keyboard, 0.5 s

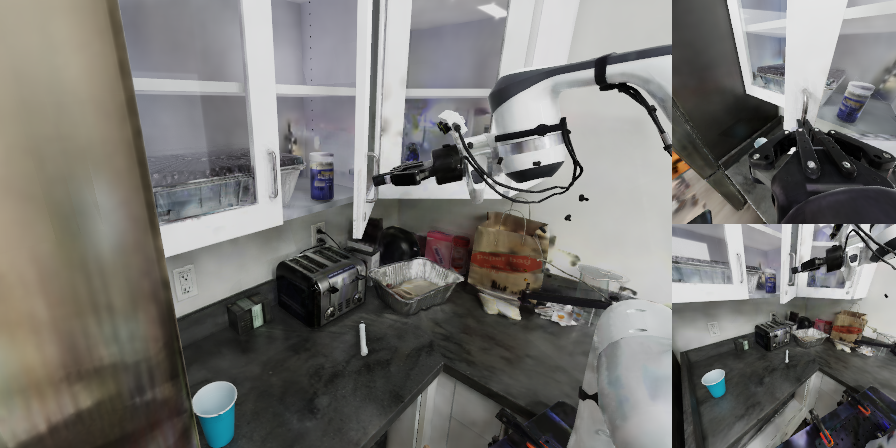R 91 153 707, -95 25 17, 17 -1 99, 9. Camera 738, 0 34 94, 100 0 0

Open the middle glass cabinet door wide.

> d72 w6 q7 x9
